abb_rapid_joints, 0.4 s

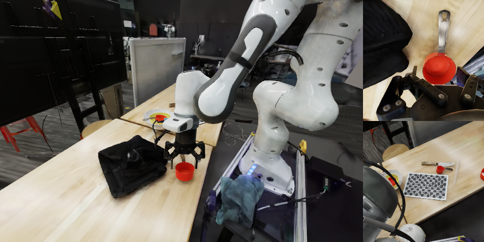R joints 59 -10 -14 -165 28 153 -113, 220 266 39, -17 19 -97, -75 -66 0, 88. Camera 32 588 474, 48 -71 -52, -80 -60 8
MoveAbsJ [58.7,-9.7,-14.0,-165.1,27.9,153.4,-112.6], vmax, fine, tool0;
g_MoveTo 88.0;

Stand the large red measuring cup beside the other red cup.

MoveAbsJ [40.3,-30.5,-15.2,-169.4,8.9,135.6,-104.0], vmax, fine, tool0;
g_MoveTo 87.5;
